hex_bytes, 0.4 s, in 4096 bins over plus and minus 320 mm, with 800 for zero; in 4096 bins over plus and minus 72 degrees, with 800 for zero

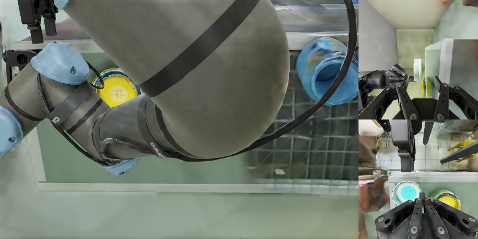R -334 889 -281, 0 100 0, 100 0 6, 2. L -375 918 -209, 4 0 -100, 0 100 0, 74. Camera 852, -9 92 -39, 100 9 0

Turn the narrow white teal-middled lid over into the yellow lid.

8018017FA800800800FF48008007E980080080026A
